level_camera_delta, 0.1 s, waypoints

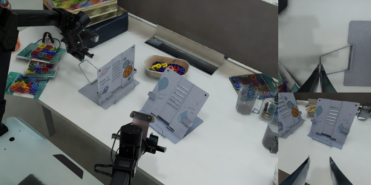R 25 930 768, 29 43 85, 95 0 -33, 39. L -233 991 1213, 15 97 20, 76 1 -65, 3. Camera 1054, 0 70 72, 100 -1 0

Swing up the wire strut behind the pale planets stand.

R500500500500499500501 L501493499500499498497
